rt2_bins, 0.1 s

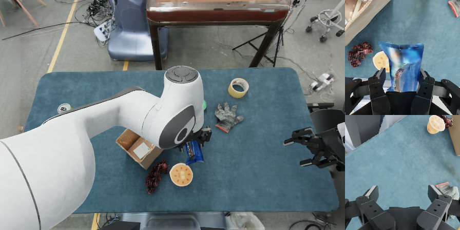R 391 -442 182, -15 53 -83, 66 68 32, 85. L 388 -73 216, -21 -13 -97, 25 -97 8, 55. Camera 225 -29 847, 40 4 -91, 6 -100 -2

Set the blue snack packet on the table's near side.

0 128 128 128 128 128 128 0 128 112 113 128 129 124 210
